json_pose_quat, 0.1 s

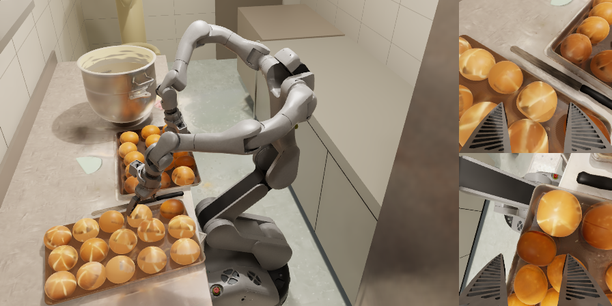R 176 -172 104, -16 -4 -99, 96 21 -16, 115. L 433 148 106, 24 -36 -90, -84 -55 0, 118. Base. Camera 511 1461 1227, -27 -78 -56, -94 33 0
{"right": {"position": [0.176, -0.172, 0.104], "rotation": [0.050, -0.625, -0.776, 0.064], "gripper": 0.115}, "left": {"position": [0.433, 0.148, 0.106], "rotation": [0.103, 0.858, -0.465, 0.193], "gripper": 0.118}, "base": [0.000, 0.000, 0.000]}

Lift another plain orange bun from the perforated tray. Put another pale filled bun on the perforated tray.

{"right": {"position": [0.176, -0.172, 0.098], "rotation": [0.050, -0.626, -0.776, 0.063], "gripper": 0.117}, "left": {"position": [0.433, 0.146, 0.100], "rotation": [0.104, 0.857, -0.467, 0.193], "gripper": 0.120}}
